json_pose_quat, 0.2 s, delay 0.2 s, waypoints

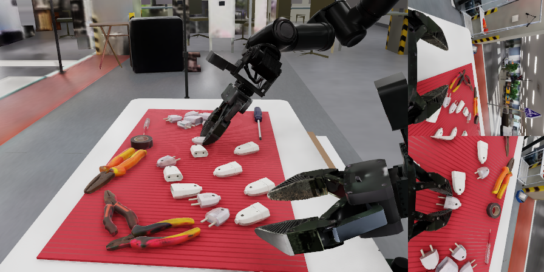R 538 -155 20, 59 13 -80, 22 -98 1, 36. L 442 370 126, 90 -25 -37, -27 -96 0, 86. Camera 483 787 395, 6 -93 -36, -100 -6 0
{"right": {"position": [0.538, -0.155, 0.020], "rotation": [0.032, -0.942, -0.104, -0.318], "gripper": 0.036}, "left": {"position": [0.442, 0.370, 0.126], "rotation": [0.075, 0.820, -0.111, 0.557], "gripper": 0.086}}

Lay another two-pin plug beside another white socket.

{"right": {"position": [0.537, -0.153, 0.017], "rotation": [0.033, -0.942, -0.104, -0.317], "gripper": 0.047}, "left": {"rotation": [0.076, 0.819, -0.111, 0.557]}}
